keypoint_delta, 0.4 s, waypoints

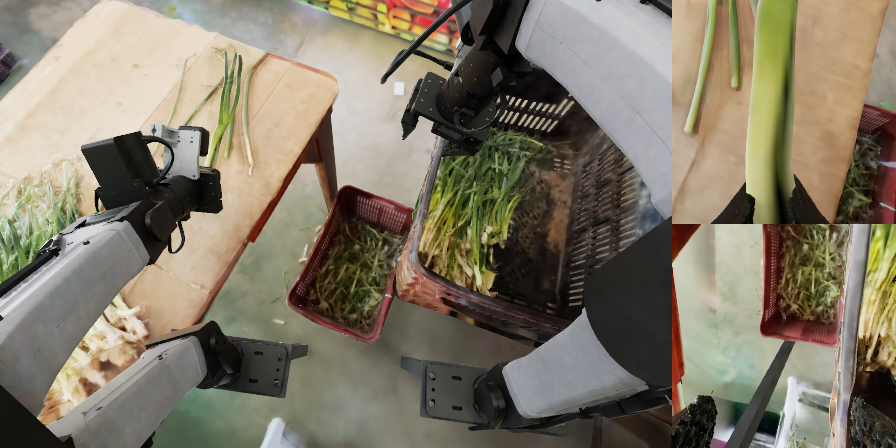R 119 423 293, -21 97 10, 90 23 -36, 66. L -248 491 278, 8 71 70, 99 1 -12, 13. Camera 615, -5 94 35, 100 5 0

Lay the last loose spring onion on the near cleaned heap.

R566521488493497490489500507 L433503478475500504501502497
